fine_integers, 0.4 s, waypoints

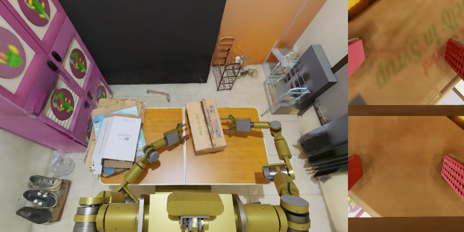R 574 -274 88, 21 87 -45, -75 -15 -65, 82. L 537 -29 82, 52 -78 -35, 71 16 69, 81. Camera 54 49 1323, 43 2 -90, 0 -100 -2
57386,-27412,8810,-17993,9816,3264,8178,53663,-2929,8246,15167,11972,-982,8104

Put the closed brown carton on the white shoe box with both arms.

57245,-27340,8504,-18106,9811,3318,8294,53396,-3497,8255,15083,11960,-1064,8300
